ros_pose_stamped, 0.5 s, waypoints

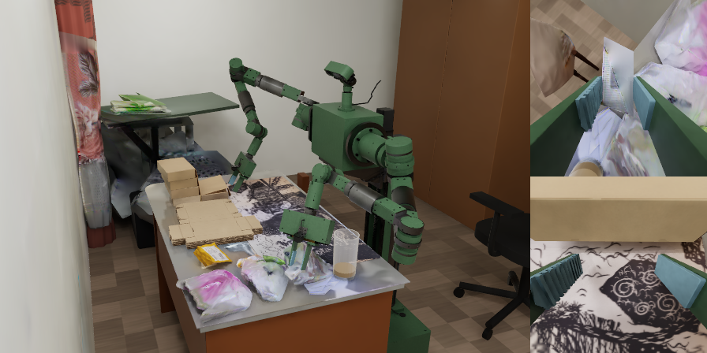R 337 -417 37, 49 -4 -87, -7 -100 1, 86. L 405 483 122, 36 28 -89, 62 -78 1, 35. Camera 944 1676 876, -32 -88 -34, -94 34 0
right_pose: {position: {x: 0.3375, y: -0.4174, z: 0.0372}, orientation: {x: 0.967, y: -0.032, z: 0.254, w: 0.012}}
right_gripper: {position: 0.0860}
left_pose: {position: {x: 0.4055, y: 0.4828, z: 0.1219}, orientation: {x: -0.918, y: -0.321, z: -0.220, w: 0.074}}
left_gripper: {position: 0.0345}

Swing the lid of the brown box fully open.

right_pose: {position: {x: 0.3576, y: -0.4184, z: 0.0217}, orientation: {x: 0.966, y: -0.033, z: 0.255, w: 0.012}}
left_pose: {position: {x: 0.4056, y: 0.4828, z: 0.1220}, orientation: {x: -0.918, y: -0.321, z: -0.220, w: 0.074}}
left_gripper: {position: 0.0274}
